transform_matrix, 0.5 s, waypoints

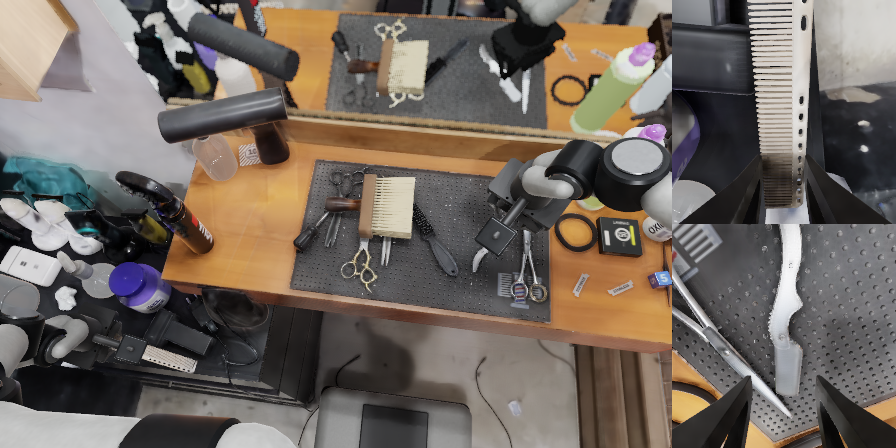R 448 -119 50, 3 -2 -100, 55 83 0, 39. L 191 576 -116, 1 3 -100, -99 16 0, 27. Camera 125 80 726, 38 11 -92, 13 -99 -7
right matrix: -0.832 0.554 0.029 0.448 0.554 0.832 -0.019 -0.119 -0.034 0.000 -0.999 0.050; gripper: 0.039
left matrix: -0.157 -0.988 0.009 0.191 -0.987 0.157 0.031 0.576 -0.032 -0.004 -0.999 -0.116; gripper: 0.027

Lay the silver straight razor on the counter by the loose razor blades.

right matrix: -0.832 0.554 0.029 0.448 0.554 0.833 -0.019 -0.120 -0.034 0.000 -0.999 0.049
left matrix: -0.162 -0.987 -0.011 0.182 -0.986 0.161 0.042 0.583 -0.040 0.017 -0.999 -0.121; gripper: 0.000
